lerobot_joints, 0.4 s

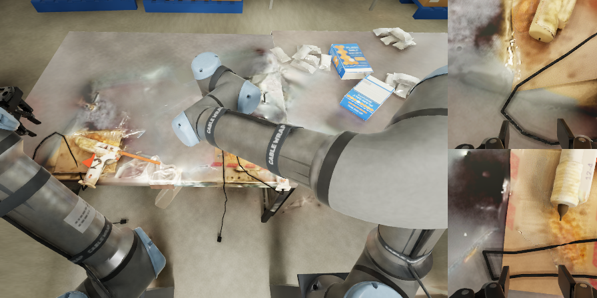R joints -47 -115 -94 -67 79 130, 556 -29 754, 5 -21 -98, -100 -7 -4, 54. L joints -41 -124 -79 -74 80 136, 574 688 756, 5 -20 -98, -100 -6 -3, 53. Camera 70 6 1423, 51 -2 -86, -3 -100 1
{"right_j1.pos": -46.5, "right_j2.pos": -115.0, "right_j3.pos": -94.1, "right_j4.pos": -67.0, "right_j5.pos": 79.2, "right_j6.pos": 130.2, "right_grip.pos": 61, "left_j1.pos": -41.3, "left_j2.pos": -124.5, "left_j3.pos": -79.0, "left_j4.pos": -73.7, "left_j5.pos": 80.5, "left_j6.pos": 135.8, "left_grip.pos": 60}

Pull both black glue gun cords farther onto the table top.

{"right_j1.pos": -23.3, "right_j2.pos": -101.9, "right_j3.pos": -113.1, "right_j4.pos": -72.2, "right_j5.pos": 67.2, "right_j6.pos": 133.0, "right_grip.pos": 72, "left_j1.pos": -21.0, "left_j2.pos": -116.1, "left_j3.pos": -92.6, "left_j4.pos": -78.7, "left_j5.pos": 68.6, "left_j6.pos": 135.9, "left_grip.pos": 71}
